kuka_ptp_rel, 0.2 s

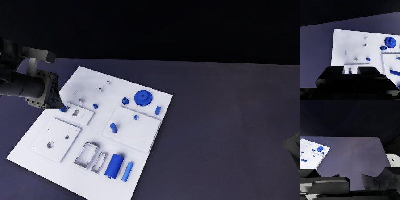R joints 1 72 72 -43 0 0, 332 -245 233, 74 2 -68, 2 -100 0, 73. L joints 13 131 110 -47 22 26, 494 322 49, 42 -28 -86, -32 -94 15, 7. Camera 225 9 538, 53 5 -85, 5 -100 -3

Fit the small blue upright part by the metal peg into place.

L: PTP_REL {A1 -0.18, A2 0.10, A3 -0.78, A4 0.93, A5 -0.08, A6 -0.22}
L: GRIP(0.0)
